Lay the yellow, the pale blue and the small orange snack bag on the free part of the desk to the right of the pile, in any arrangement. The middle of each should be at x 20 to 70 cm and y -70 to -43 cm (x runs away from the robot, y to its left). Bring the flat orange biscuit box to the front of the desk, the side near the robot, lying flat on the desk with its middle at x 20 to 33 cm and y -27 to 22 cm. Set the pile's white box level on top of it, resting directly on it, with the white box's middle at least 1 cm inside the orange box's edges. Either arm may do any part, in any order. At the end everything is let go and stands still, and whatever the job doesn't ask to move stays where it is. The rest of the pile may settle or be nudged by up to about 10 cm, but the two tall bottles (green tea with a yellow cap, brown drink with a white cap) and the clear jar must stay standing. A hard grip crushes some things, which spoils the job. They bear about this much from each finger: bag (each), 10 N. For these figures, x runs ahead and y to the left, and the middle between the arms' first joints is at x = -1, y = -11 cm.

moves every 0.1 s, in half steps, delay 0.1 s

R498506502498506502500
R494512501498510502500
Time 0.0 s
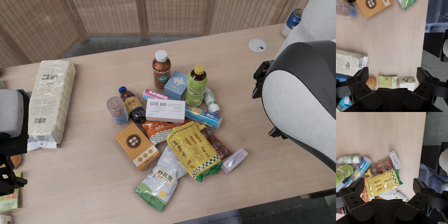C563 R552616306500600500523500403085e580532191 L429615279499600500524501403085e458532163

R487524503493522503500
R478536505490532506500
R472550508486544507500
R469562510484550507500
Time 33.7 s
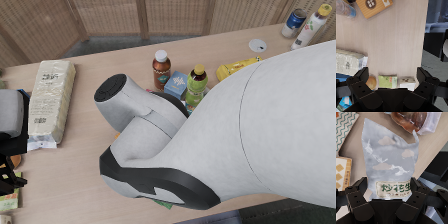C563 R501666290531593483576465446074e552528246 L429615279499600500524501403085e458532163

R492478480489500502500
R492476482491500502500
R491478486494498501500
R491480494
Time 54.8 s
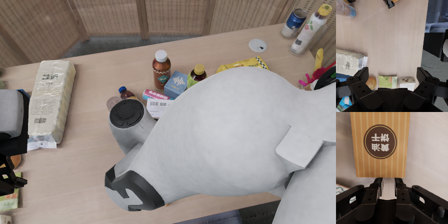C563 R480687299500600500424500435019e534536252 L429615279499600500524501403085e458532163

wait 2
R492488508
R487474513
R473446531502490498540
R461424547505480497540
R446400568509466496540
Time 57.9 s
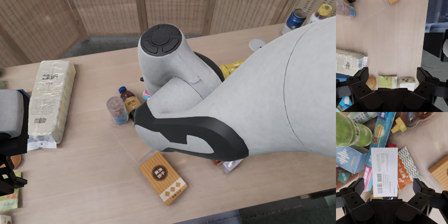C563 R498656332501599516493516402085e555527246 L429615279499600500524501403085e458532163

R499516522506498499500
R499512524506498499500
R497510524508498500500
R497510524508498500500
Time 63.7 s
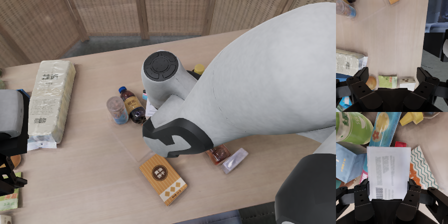C563 R497674338501598522494522403055e543535258 L429615279499600500524501403085e458532163

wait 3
R500488498
R500478498
R500454498
R502432498
R503412497
R505400497
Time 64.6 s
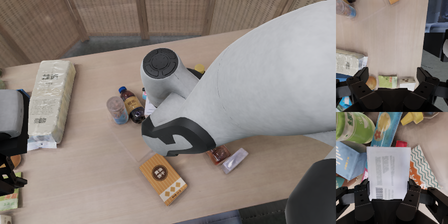C563 R497671339501598522494522403055e545534256 L429615279499600500524501403085e458532163

R505412495
R506428493
R506454493
R506474493
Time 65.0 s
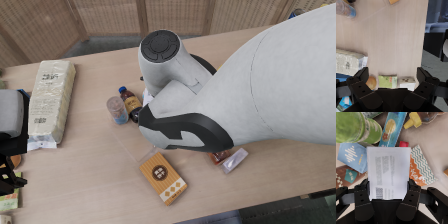C563 R497660339500597523494523403055e550530251 L429615279499600500524501403085e458532163

R506488493
R506492493
R506492493
R503492495
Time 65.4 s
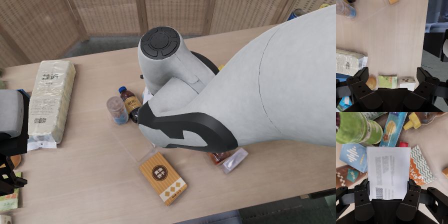C563 R497658339501598522494522403055e551529250 L429615279499600500524501403085e458532163

R501492496
R501492496
R500496498
hold
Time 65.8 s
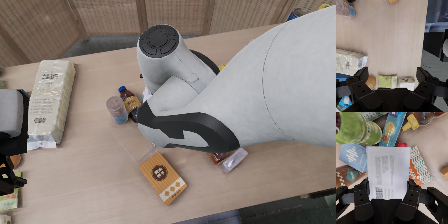C563 R497657338501598522494522403054e552529249 L429615279499600500524501403085e458532163

hold
R504502501
R504502501
hold
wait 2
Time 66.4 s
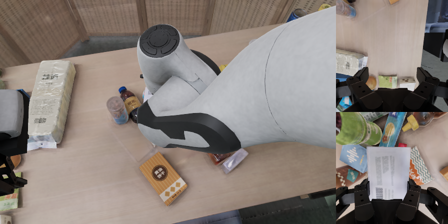C563 R497657338501598522494522403054e552529249 L429615279499600500524501403085e458532163

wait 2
R497504485498500500490
R497506467496500501490
R497510440494500501490
R496512415492500500490
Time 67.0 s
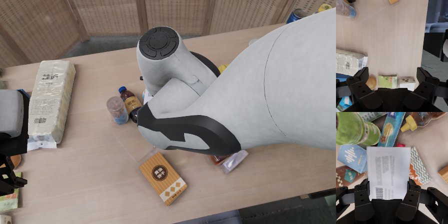C563 R497658336502598521495521402054e552529249 L429615279499600500524501403085e458532163

R497508413491502502490
R497508405491502502490
R496506401491504502490
R497508395489504502490
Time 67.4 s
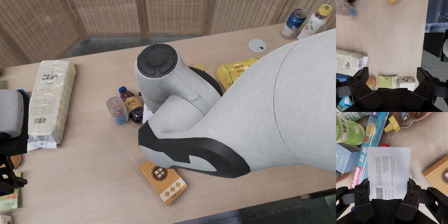C563 R497661325502599517497517402054e555527245 L429615279499600500524501403085e458532163

R496504415491506502490
R496504415491506502490
R495506413491506502490
R496508401489506502490
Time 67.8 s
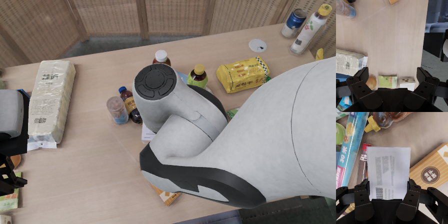C563 R497662313502599514498514401054e558526241 L429615279499600500524501403085e458532163

R494506417489506502490
R495508413489506504490
R495508411491506504490
R494512406491506502490
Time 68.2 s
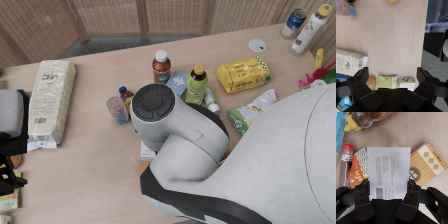C563 R497664301503600510498510400055e560525238 L429615279499600500524501403085e458532163

R493508421491506502490
R492520437493508503490
R494528456495508505490
R493534468495508505490
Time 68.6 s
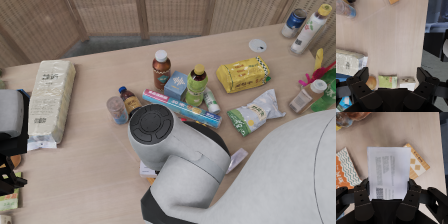C563 R497667290504600506498506400055e561524236 L429615279499600500524501403085e458532163

R491532477497506505490
R487534485497506503490
R485534493499506504490
R482534496499506504490
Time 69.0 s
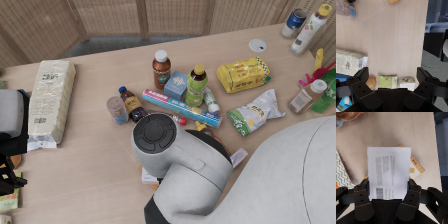C563 R498670287503600505498505400055e560525236 L429615279499600500524501403085e458532163

R482532498499506504490
R482530498499506504490
R482530498499506504490
R482530498499506504490
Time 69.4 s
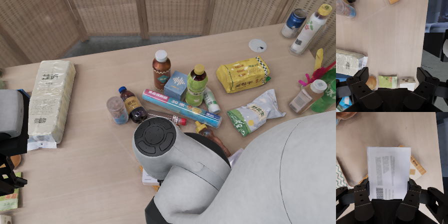C563 R498673286504600504498505400055e557525238 L429615279499600500524501403085e458532163

R482526498499506504490
R482520498499506504490
R482516500499506504490
R482512500499508504490
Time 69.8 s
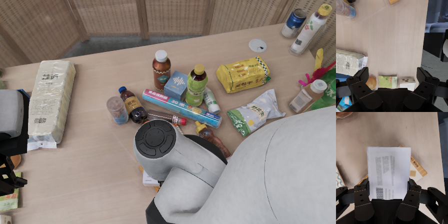C563 R498676286504600504498504400055e555526239 L429615279499600500524501403085e458532163

R480510500499508506490
R480510500499506506490
R484508500
R491508504
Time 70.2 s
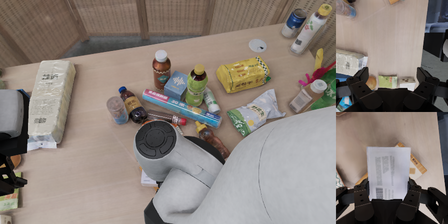C563 R497676285502600504496504400056e554526240 L429615279499600500524501403085e458532163

R494504507
R498502508
R500500508
R501500506
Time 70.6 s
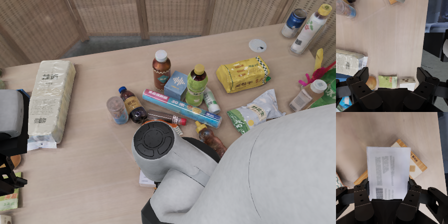C563 R496677285502600503495504400056e553527240 L429615279499600500524501403085e458532163

R503500505
hold
hold
hold
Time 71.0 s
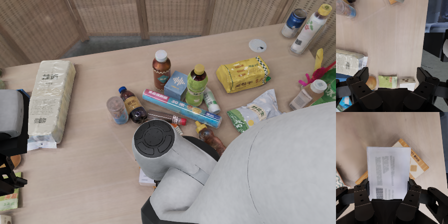C563 R496677286501600504495504400055e552527241 L429615279499600500524501403085e458532163

hold
hold
hold
R501500496500502498530
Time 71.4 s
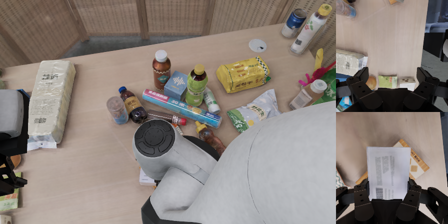C563 R496677286501600504495504400056e552527241 L429615279499600500524501403085e458532163

R501500496500502498530
R500500498500502498529
R500500498500502498521
R500500498500502498512
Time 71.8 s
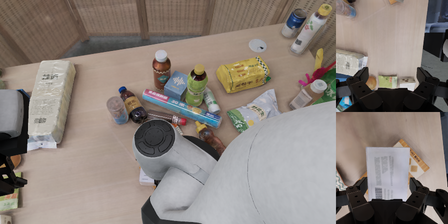C563 R496677286501600504495504400077e552527241 L429615279499600500524501403085e458532163

hold
hold
hold
hold
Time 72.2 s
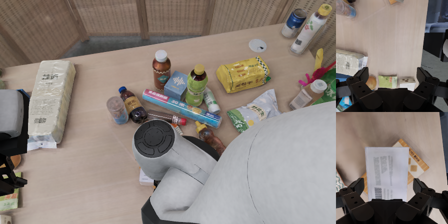C563 R496677286501600504494504400085e552527241 L429615279499600500524501403085e458532163

hold
hold
hold
hold
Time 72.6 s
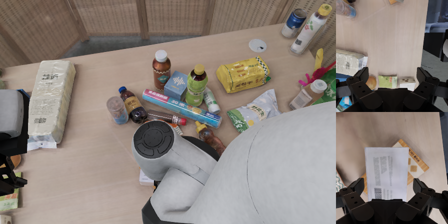C563 R496677286502600504494504400085e552527241 L429615279499600500524501403085e458532163

hold
hold
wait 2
R500486498
R500472498
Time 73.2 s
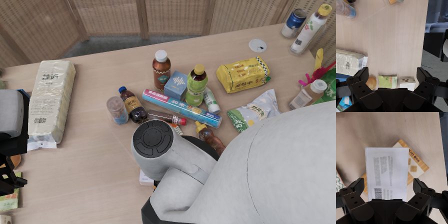C563 R496677286502600504494504400085e553527240 L429615279499600500524501403085e458532163

R500450498
R500432498
R501430525501492504500
R501434551499484504500
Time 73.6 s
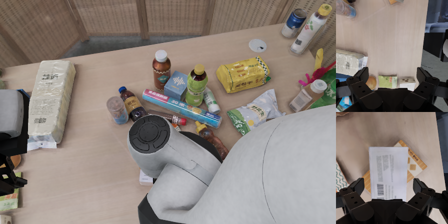C563 R496673287503600503495504400085e556526239 L429615279499600500524501403085e458532163

R505454550499484504500
R509478568497480503500
R509498578495476503500
R507510586496474501500
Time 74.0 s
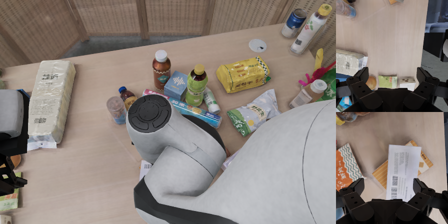C563 R495666294502600504502504400085e559525238 L429615279499600500524501403085e458532163

R505518597494474501500
R502522603494474501500
R500524602494474501500
R499526604494472501500
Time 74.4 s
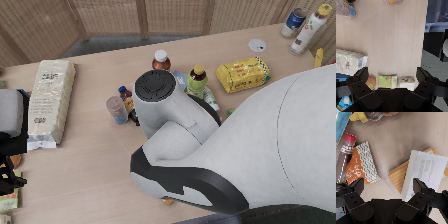C563 R496666307501600503515503401085e555527243 L429615279499600500524501403085e458532163

R498526600493472503500
R498526592493474503500
R498522571495480503500
R498530553495486503500
